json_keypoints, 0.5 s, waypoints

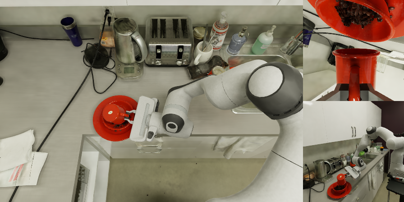R 422 324 336, 26 96 -7, -93 23 -30, 12. Camera 90 212 1141, 45 1 -89, 0 -100 -1
{"arm": {"points": [390.2, 208.7, 344.5, 436.3, 320.6, 340.7, 406.8, 327.9, 331.0]}}

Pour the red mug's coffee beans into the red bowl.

{"arm": {"points": [414.9, 161.2, 333.0, 463.5, 271.3, 330.9, 445.3, 277.4, 325.2]}}
